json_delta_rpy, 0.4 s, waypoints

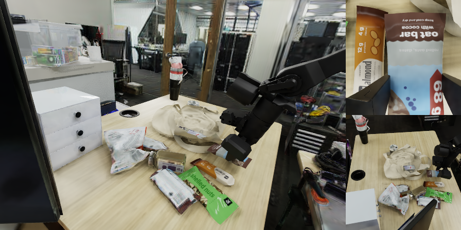R 356 -36 55, 30 -8 -95, -23 -97 1, 46. Camera 348 433 343, 38 -84 -39, -89 -45 10

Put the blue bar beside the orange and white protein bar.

{"arm": {"position": {"x": 28.4, "y": -6.9, "z": -33.1}, "rotation": {"roll": 0.2, "pitch": 0.3, "yaw": 0.1}, "grip": 0.48}}
